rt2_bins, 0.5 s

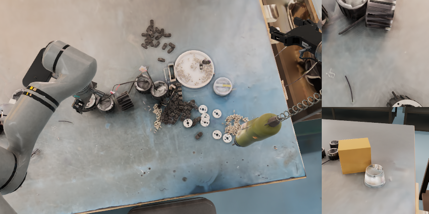R 512 -333 180, 76 20 -61, 25 -97 0, 64. L 433 201 38, 8 11 -99, 84 -54 1, 50. Camera 175 27 845, 25 -3 -97, -13 -99 0

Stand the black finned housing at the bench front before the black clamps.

0 128 128 128 128 128 128 0 74 131 147 128 128 127 97
